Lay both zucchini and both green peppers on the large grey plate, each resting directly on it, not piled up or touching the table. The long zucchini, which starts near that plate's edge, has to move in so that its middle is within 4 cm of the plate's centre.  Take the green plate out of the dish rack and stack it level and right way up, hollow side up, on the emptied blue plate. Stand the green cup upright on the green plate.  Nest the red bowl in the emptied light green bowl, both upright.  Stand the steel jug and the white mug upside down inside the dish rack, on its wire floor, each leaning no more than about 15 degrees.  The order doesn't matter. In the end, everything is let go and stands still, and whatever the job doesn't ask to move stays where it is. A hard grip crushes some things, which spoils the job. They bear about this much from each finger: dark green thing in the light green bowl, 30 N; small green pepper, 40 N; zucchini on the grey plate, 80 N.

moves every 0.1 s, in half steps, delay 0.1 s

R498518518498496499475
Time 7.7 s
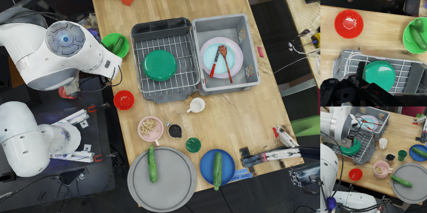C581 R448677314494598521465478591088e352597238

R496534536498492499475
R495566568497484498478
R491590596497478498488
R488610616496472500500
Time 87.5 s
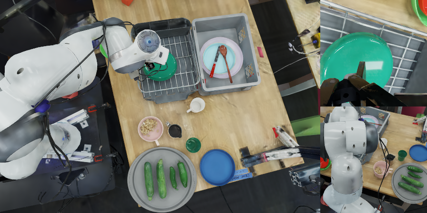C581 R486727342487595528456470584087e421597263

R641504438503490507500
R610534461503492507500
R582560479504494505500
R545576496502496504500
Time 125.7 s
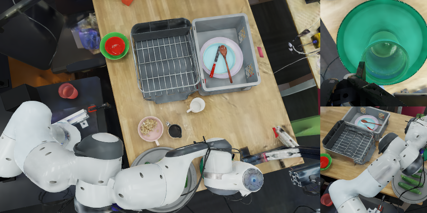C581 R571747218504600499519500598088e457638227

R381470571494502475460
R359470588492502469460
R341462598490502467460
R326460603487502468460
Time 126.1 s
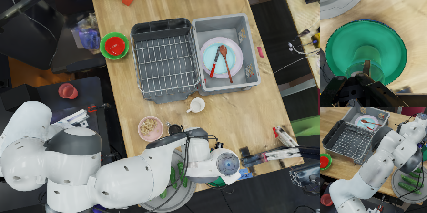C581 R557742232518598497522499597065e445618232

R323458603488502466466
R330452603489502465476
R348450598491502466486
R384454578496500473500e410436578
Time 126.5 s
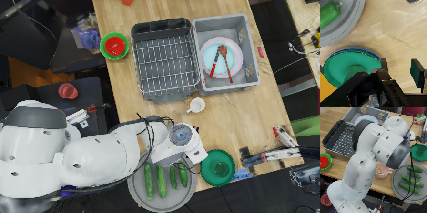C581 R535739247533594489525503597031e432603243

R405458572498500477500e422452559
R424466563501498479500
R426472569501498479500
R433480561502496482500
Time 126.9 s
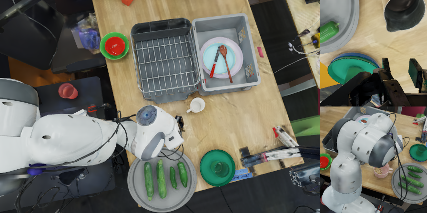C581 R522734256543589485527503596031e421597252

R420480574501498479500
R436484559500498486500
R436496556496498483500
R437508555496496483500
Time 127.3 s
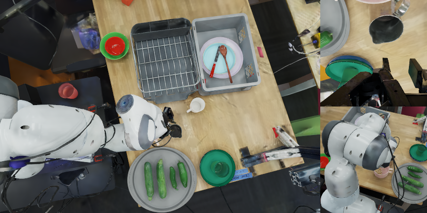C581 R513732264549586486528500596031e416594254

R449526543496496488500
R464538534498496492500
R482530521498494496500
R491524514498494499500
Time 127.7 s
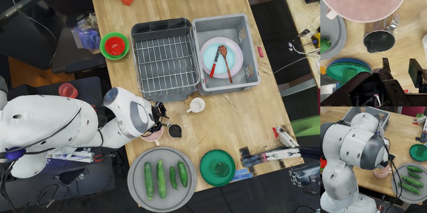C581 R506735269555582484530499595031e413593255

R496518510497492501500
R497516512497492501500
R497514512499492502500
R496514514499492502500
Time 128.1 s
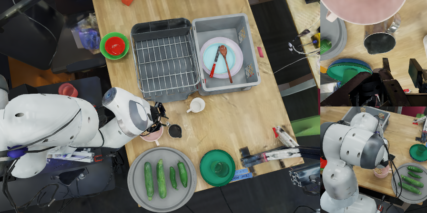C581 R506736269555582483530499596031e414593256

R497514512499494502500
R501510510
R503506507
R507500504
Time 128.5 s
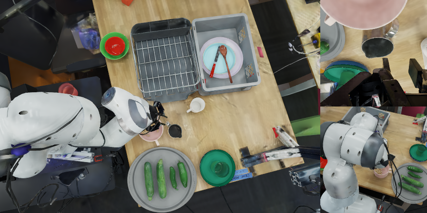C581 R505738270555582484527500596031e414594256

R506498502
R504498500
hold
hold
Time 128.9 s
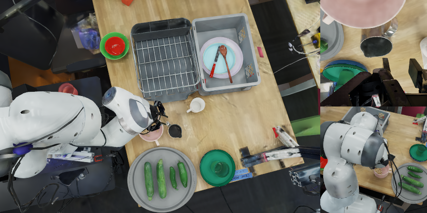C581 R506737271555582484527500596031e415594257

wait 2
R520518494
R542538489
R566560482
R582576476501504503500
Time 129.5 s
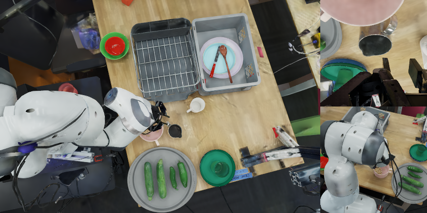C581 R510740270557581484527500596031e420596258

R580578475501504506500
R572574480501504506500
R547554490
R527532498
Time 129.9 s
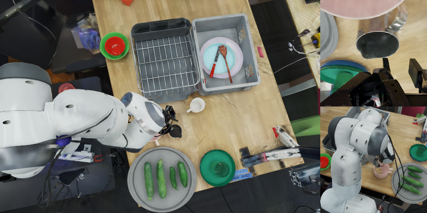C581 R520750266556581482529502596031e431603261

R511514502
R504502500
R504518498
R502540497
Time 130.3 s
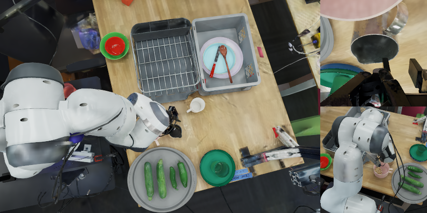C581 R522752267555581482529502596031e435606262

R503552495
R505556496e543534480
R508546495e536528478
R509534494
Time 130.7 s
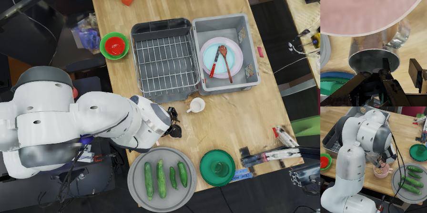C581 R521759267554582484528500596031e439609261

R508518491
R509506494
R508500495
R506498494
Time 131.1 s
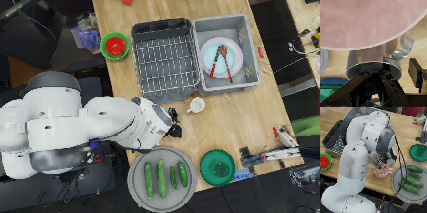C581 R522762267554583484528500596031e442611259

R504498493
R503498492
R502500494499500497468
R500500496498500499468
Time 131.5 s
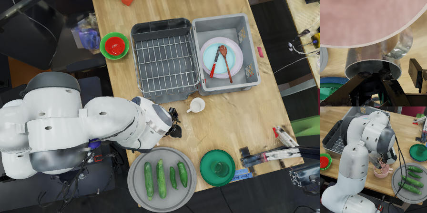C581 R523761266555582484529500596029e442611259

R498500496500500500471
R497500498500500500481
R497500501500500500491
R497500501500500500492
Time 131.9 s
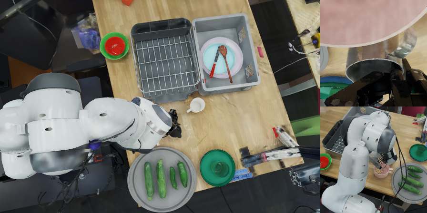C581 R523761266555582484529500596007e442611258

R497500501500500500492
R497500501500500500492
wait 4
R496476500
R497450501
R497416501
R497386501
R494384498
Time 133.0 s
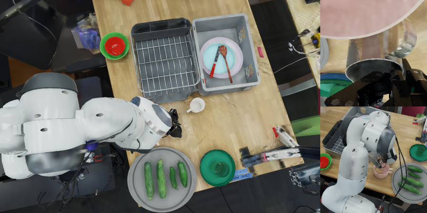C581 R523758266555582484529500596007e440609258

R491392499
R488424500
R487454501
R489474502
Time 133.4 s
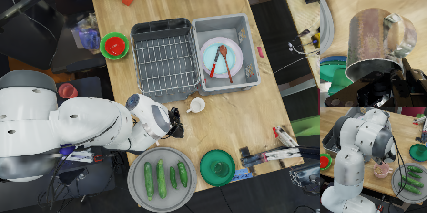C581 R524745266556581483529500596007e432603257

R491482504
R495484504
R497482505
R500482504
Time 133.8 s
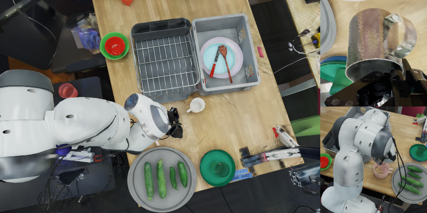C581 R523744266555582483529500596007e430602257

R498486503
R497492501
hold
hold
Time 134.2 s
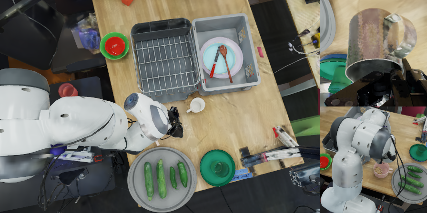C581 R522742266555582484529500596007e429601257

hold
hold
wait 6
R501476506502502501492
R499450509505502503492
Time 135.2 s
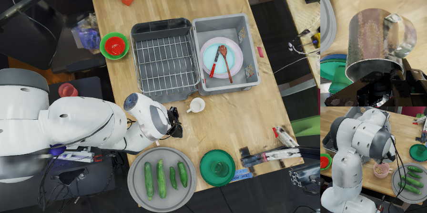C581 R522742266554582484529500596007e427600257

R493416522510504506492
R490414520511504505492
R482404524513504506492
R477418518512504508492
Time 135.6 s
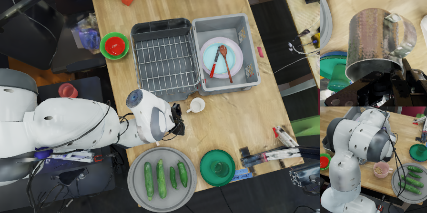C581 R524731270551585487532495595007e421597256

R473418523514506509492
R471422524515504510492
R471414531516506512492
R467420529514504511492
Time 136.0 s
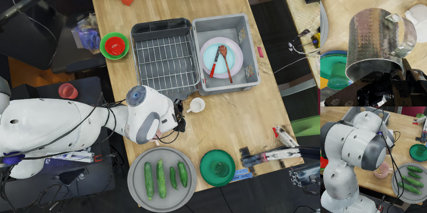C581 R523719274547588494536487592007e411592254

R464406534516508515492
R462422530512506515492
R459400545519508519492
R454386565531514527492
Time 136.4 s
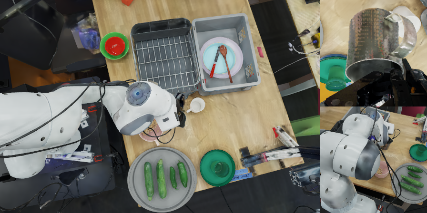C581 R521707279542591501541480589007e400590252

R453368586543518532492
R456376603552520538492
R460394612557522541492
R463438614560524543492
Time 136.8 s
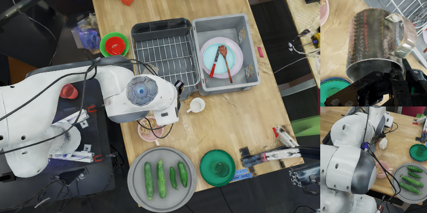C581 R514689292528594522555466576007e391588249

R467474616561526546492
R468520614561526546492
R471552617559526545492
R477592611555524544492
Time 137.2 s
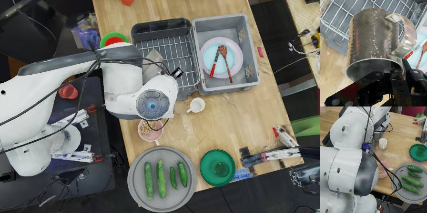C581 R508687310514585551573456553007e393589249

R477624604551524542492
R480648591546520539492
R482660581541518536492
R486664574537516531492
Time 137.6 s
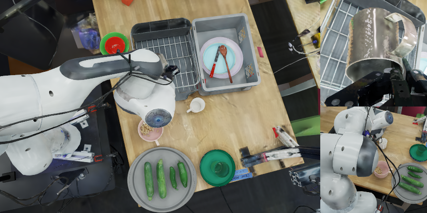C581 R503706324507570571586459531007e406592257

R488664571537514528492
R493656567532512525492
R500648564528510523492
R508620550521506516492
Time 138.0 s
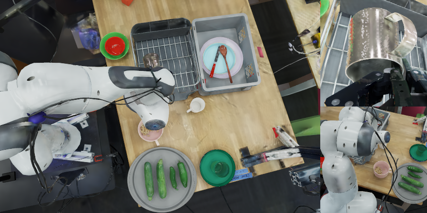C581 R499727331506559580592465519007e420598267

R514594537516502512492
R517554525512500508492
R515524521510500506492
R513504520508500505492
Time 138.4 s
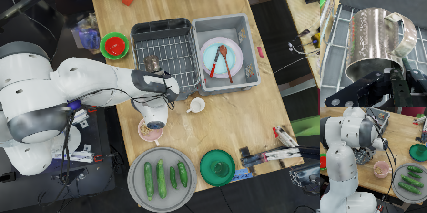C581 R500742334506556583593468515007e431606274

R507496519508500505492
R505496518508500505492
R502498515507500507492
R501514513506500506492
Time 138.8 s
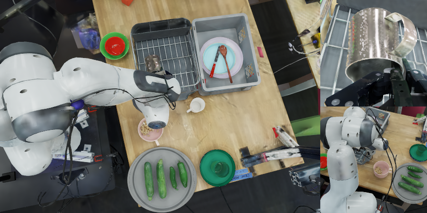C581 R501741336506554584593467515007e432607275

R502532508503500507492
R501540506
R501540503
R501532503
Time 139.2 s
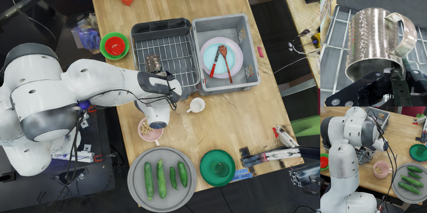C581 R500744336504553584594469514007e434609275

R502526504
R502516504
R502508504
R502502501501500498538
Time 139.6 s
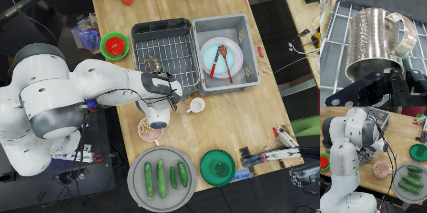C581 R501748337504554584594470514007e437611276

R502500501501500498538
R500500500501500498537
R498502499500500500528
R497504498500500500518
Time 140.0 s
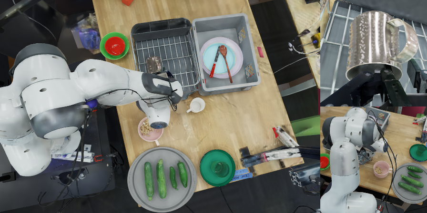C581 R501748337505553585594469514032e437612276

R497504498500500500509
R497504498
R497502498
hold
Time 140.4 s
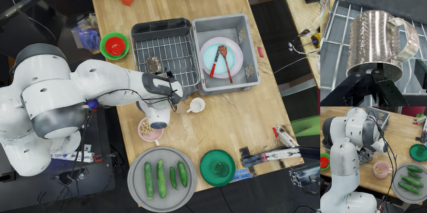C581 R501748337505553585594469514046e437612276

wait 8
R496488481
R496474462
R495460445
R493444436
R490428449
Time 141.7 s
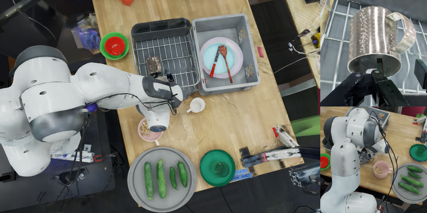C581 R502746331506552585594469512046e436610273

R486418465496496502500
R482422487482496503500
R479428499468498506500
R479448508442500506500
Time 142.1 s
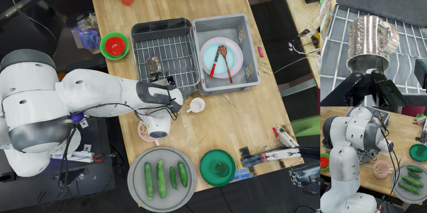C581 R502737328506555583594468514046e430604270

R475460520423502506500
R477470525412504504500
R487472525432506499500
R494478517437508498500
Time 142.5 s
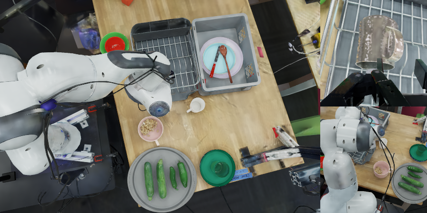C581 R499734331502580560594479525046e420599271

R502484504450508497500
R506490499444508498500
R510486499451508495500
R512482510442508494500
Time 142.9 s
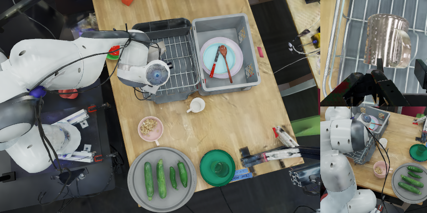C581 R496734332500595532595490530046e415597274

R518480513452508491500
R517482518439508492500
R518488516423508494500
R524492515407508493500
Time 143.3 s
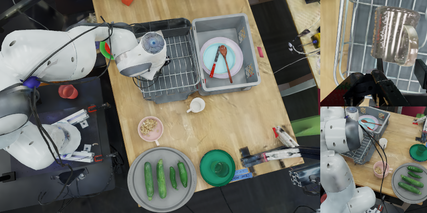C581 R493732331500600503595499531046e413599280

R532494520399508491500
R538500522396508488500e516620673
R545502522395506486500e518654684
R550504522401502484500
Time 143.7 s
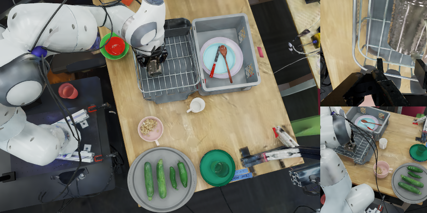C581 R490732331495589455595518525046e415610296

R550504525406500483500
R550500525425498483500
R549496527441496481500
R547488527464496482500
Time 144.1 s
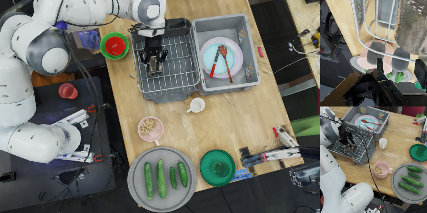C581 R490735330495567426595526517046e417627312

R541478528479496482500
R535472527489496484500
R532470525494494484500
R528472523495494485500
